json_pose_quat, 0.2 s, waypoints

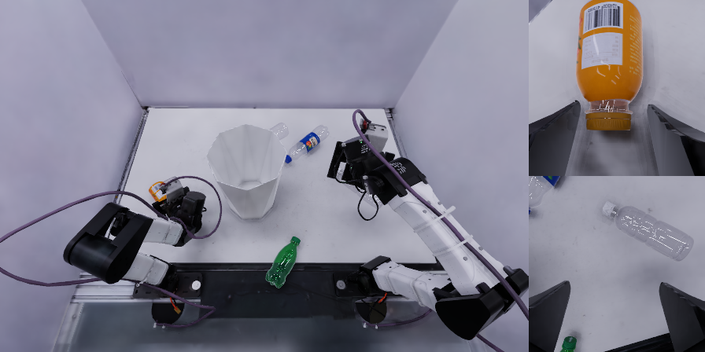R 269 -246 236, 69 -22 -69, -30 -96 1, 93. L 260 344 26, 66 65 -38, 63 -75 -19, 73. Camera -111 9 854, 51 0 -86, 0 -100 0
{"right": {"position": [0.269, -0.246, 0.236], "rotation": [0.063, 0.909, -0.135, 0.389], "gripper": 0.093}, "left": {"position": [0.260, 0.344, 0.026], "rotation": [0.264, -0.797, -0.233, -0.490], "gripper": 0.073}}

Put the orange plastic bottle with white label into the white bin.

{"left": {"position": [0.261, 0.342, 0.026], "rotation": [0.261, -0.799, -0.230, -0.491], "gripper": 0.033}}
